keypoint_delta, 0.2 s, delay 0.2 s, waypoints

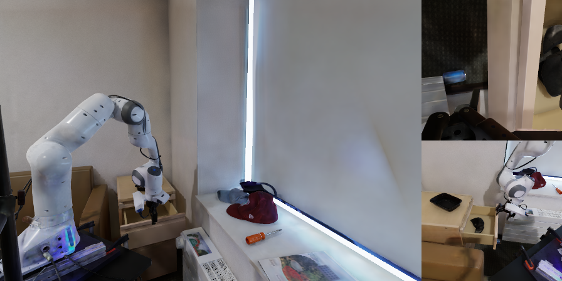R -339 622 1149, -15 94 32, -39 -35 85, 86. Camera 579, 0 13 99, 100 -1 0

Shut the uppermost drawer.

R522516451500499498498500498
